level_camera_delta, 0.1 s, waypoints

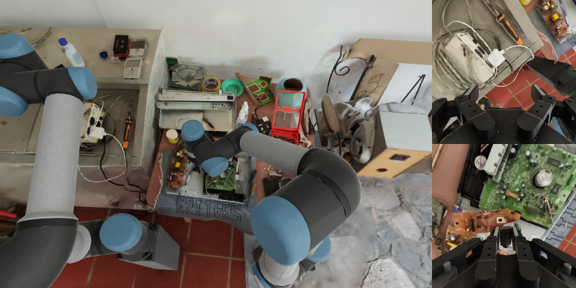R -77 972 439, 1 100 -1, 33 -1 -94, 18. L -490 689 493, 0 100 -1, 71 -1 -70, 85. Camera 1067, 0 87 49, 100 0 0

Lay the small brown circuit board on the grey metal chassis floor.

R472506446501548500482 L500500500
